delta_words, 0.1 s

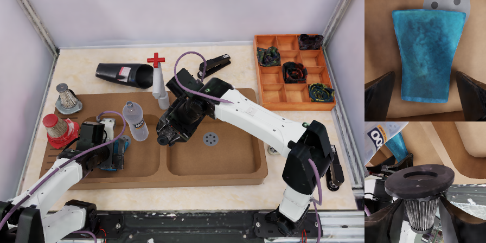R -80 769 399, -43 89 17, 73 45 -52, 46. L -295 935 386, 6 85 52, 99 0 -13, 83. Camera 964, -4 87 49, 100 5 0

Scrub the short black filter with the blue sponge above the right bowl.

R left 11 up 5 tipnear 2 cw 3 tipleft 4 close 45 L left 4 up 15 near 25 tipnear 3 ccw 3 open 1
